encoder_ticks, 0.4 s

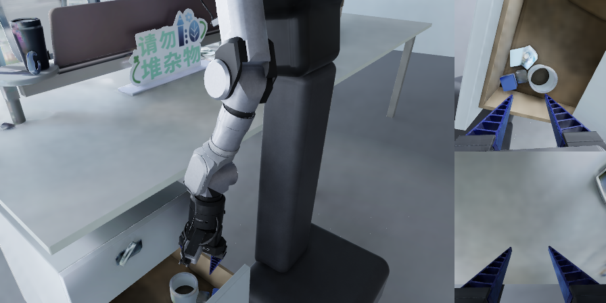R joints -57 -62 55 -95 -76 84 -49, 366 -270 371, 0 -1 -100, 5 -100 1, 71. L joints 14 14 -10 -43 0 19 -31, -21 368 -11, 0 22 -98, 94 35 8, 63. Camera -506 823 754, 55 -66 -51, -76 -65 0
1398,1340,2673,972,1184,3001,1491,71,2203,2205,1939,1564,2050,2264,1701,63

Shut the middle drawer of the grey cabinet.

1398,1340,2673,972,1184,3001,1491,72,2354,2302,1851,1299,2211,2396,1751,64
